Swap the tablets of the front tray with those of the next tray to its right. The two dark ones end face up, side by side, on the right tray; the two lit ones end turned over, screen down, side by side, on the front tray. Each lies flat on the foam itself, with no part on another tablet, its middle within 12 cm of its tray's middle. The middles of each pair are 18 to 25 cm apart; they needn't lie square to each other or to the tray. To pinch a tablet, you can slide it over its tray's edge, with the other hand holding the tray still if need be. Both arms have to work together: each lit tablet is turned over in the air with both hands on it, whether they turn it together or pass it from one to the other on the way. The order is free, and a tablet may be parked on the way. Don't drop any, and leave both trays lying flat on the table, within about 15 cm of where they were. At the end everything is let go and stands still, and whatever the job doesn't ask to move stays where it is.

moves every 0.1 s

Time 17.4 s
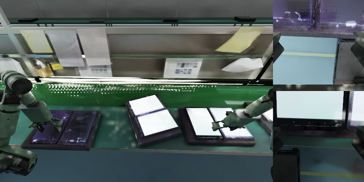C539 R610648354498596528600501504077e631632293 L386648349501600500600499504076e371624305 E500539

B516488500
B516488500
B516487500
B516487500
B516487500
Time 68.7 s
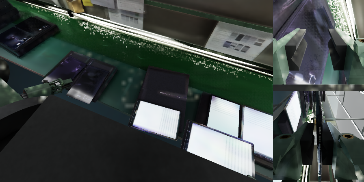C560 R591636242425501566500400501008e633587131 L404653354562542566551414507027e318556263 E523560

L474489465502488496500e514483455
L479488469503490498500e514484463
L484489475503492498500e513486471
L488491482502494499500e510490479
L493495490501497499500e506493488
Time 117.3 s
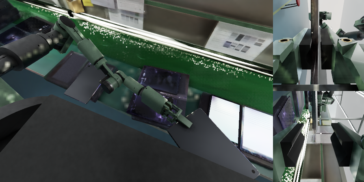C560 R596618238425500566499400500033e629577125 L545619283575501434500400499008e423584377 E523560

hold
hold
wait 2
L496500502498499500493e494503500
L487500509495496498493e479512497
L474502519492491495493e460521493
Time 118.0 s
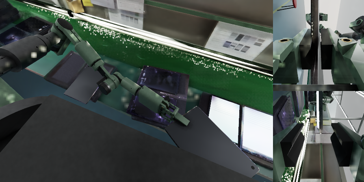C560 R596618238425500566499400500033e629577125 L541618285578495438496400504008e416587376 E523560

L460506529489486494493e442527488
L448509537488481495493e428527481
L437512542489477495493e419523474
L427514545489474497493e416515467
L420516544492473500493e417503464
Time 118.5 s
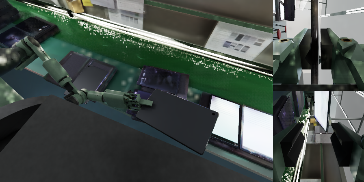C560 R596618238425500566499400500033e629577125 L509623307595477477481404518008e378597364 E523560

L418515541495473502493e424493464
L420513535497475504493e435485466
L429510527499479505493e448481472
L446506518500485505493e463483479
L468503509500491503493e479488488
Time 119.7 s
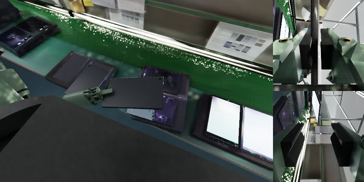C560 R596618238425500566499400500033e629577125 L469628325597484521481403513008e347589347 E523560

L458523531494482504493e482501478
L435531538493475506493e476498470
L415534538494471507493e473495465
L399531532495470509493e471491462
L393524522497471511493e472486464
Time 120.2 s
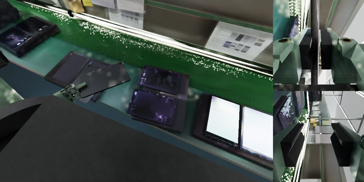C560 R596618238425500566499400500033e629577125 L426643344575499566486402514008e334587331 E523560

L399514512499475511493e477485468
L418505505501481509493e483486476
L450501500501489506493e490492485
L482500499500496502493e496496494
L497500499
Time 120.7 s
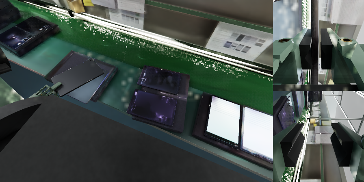C560 R596618238425500566499400500033e629577125 L397646346557506582495401511008e327582321 E523560

hold
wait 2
L496505505501498501493e501503498
L484516517502491502493e503513491
L468527528504482503493e506524482
L455533531505476504493e509531476
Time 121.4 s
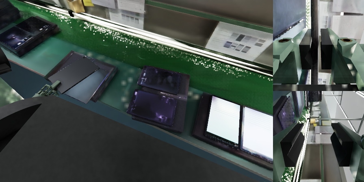C560 R596618238425500566499400500033e629577125 L387654355540504592496400506008e329589316 E523560

L449531526505474504493e510530475
L452524517504477504493e509525477
L468515508502485502493e506515485
L488505502501494500493e503506494
L498501500
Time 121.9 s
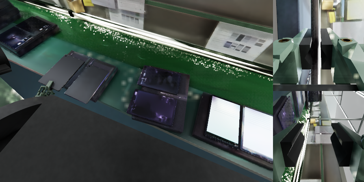C560 R596618238425500566499400500033e629577125 L370663361513500599500400500008e333598308 E523560

hold
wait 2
L498505501
L497511501500500501493
L498511501
L499511500
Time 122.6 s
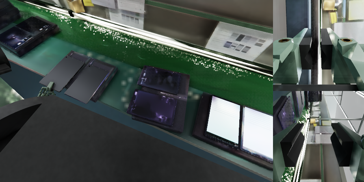C560 R596618238425500566499400500033e629577125 L370667361512500599500400500008e334601307 E523560

L500513500
L500509500
L500503500500501500522
L500502500499501500522
L500502500499500500519
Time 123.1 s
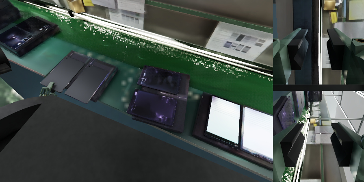C560 R596618238425500566499400500033e629577125 L369669362513499599499400499025e335603306 E523560

L500501500500500501505
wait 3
L499500494
L498500488
L498500486
L498500486
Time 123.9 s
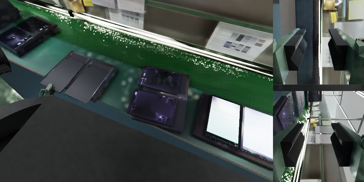C560 R596618238425500566499400500033e629577125 L369669358513499599500400499027e335603304 E523560

L499500490
L499500490
L498499488
L498499487
L499499488
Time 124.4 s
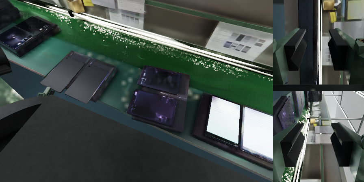C560 R596618238425500566499400500033e629577125 L368669352513499599500400499027e335603301 E523560

L499499491
L499479493500500500525
L499460493500500500525
L498475497500500500518
L499495499500500500505
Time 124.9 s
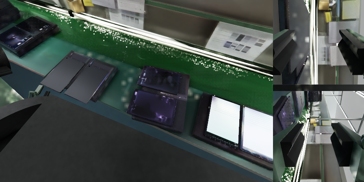C560 R596618238425500566499400500033e629577125 L367658348513499599500400499051e331597301 E523560

hold
hold
hold
hold
hold
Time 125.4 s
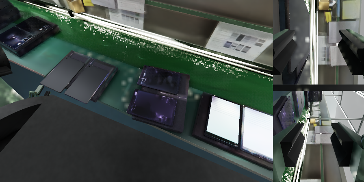C560 R596618238425500566499400500033e629577125 L368658348513499599500400499051e331597301 E523560

hold
hold
hold
hold
hold
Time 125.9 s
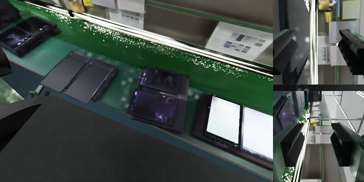C560 R596618238425500566499400500033e629577125 L368658348513499599500400499051e331597301 E523560

hold
hold
hold
hold
hold
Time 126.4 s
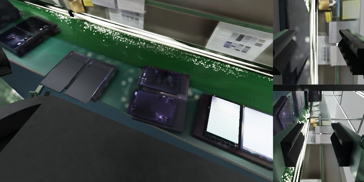C560 R596618238425500566499400500033e629577125 L368658348513499599500400499051e331597301 E523560

done
